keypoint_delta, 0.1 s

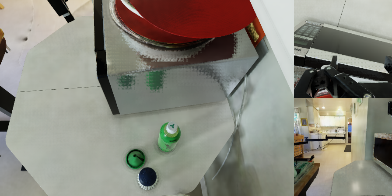R -225 380 471, 16 98 7, -39 0 92, 76. Camera 743, 0 89 45, 100 0 0

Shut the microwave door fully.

R489504502493502489489502504
